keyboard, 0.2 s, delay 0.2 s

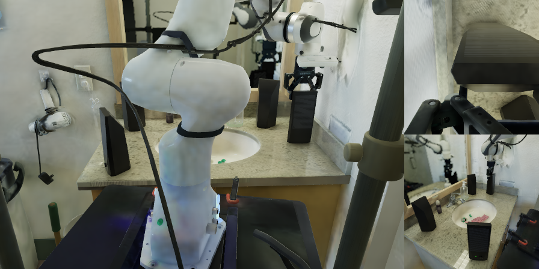R 385 353 1149, 1 100 2, -100 1 -6, 74. Camera 526, 0 40 91, 100 0 0

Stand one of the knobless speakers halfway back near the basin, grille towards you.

> z13
